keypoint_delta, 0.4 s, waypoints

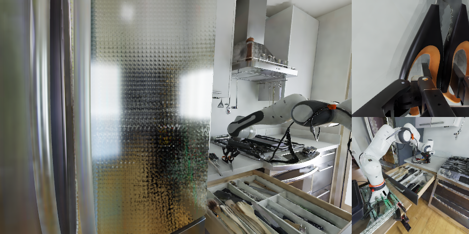R 411 409 1049, -18 97 17, -97 -20 13, 25. Camera 429, 0 9 100, 100 -3 0

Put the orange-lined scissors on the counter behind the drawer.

R500500500479496501521505495
